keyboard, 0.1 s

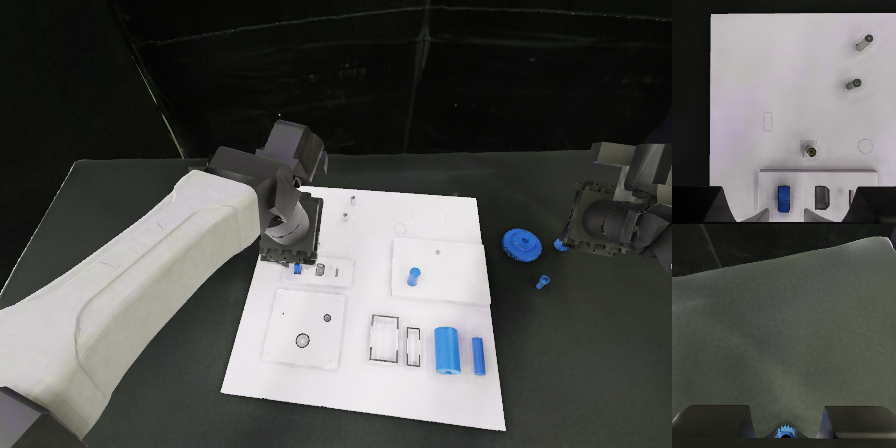R 368 503 304, 18 73 66, 97 -1 -26, 12. L -81 489 258, 4 93 35, 99 0 -12, 30. Camera 533, -3 82 56, 100 4 0

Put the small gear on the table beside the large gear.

R> x12
